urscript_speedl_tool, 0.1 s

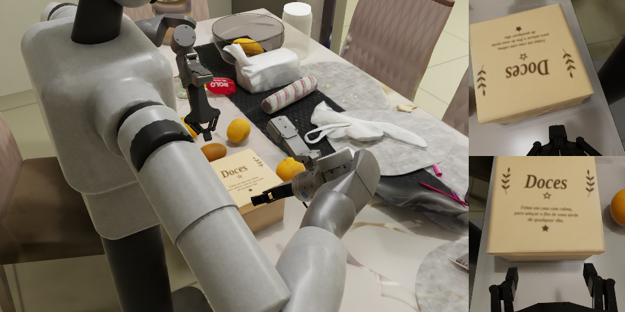R 75 674 713, -38 71 59, 84 0 54, 72. L -67 677 912, 25 72 -65, -93 0 -36, 0. Camera 830, 0 63 78, 100 0 0

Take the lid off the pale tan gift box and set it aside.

speedl(in_tool([-0.049, -0.009, 0.073, -0.08, -0.01, 0.05]), a=5) # right
rq_move(0) # right
speedl(in_tool([-0.031, -0.025, 0.080, -0.11, -0.01, 0.12]), a=5) # left
rq_move(255) # left
